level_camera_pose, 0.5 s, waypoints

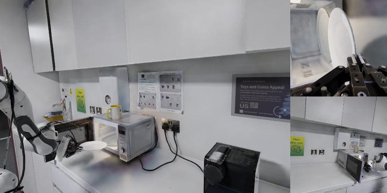R -444 482 1049, 63 43 65, -30 90 -31, 6. Camera 580, 0 14 99, 100 4 0
R389620512563543565470590469006

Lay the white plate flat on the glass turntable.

R391620515563542565471591470000
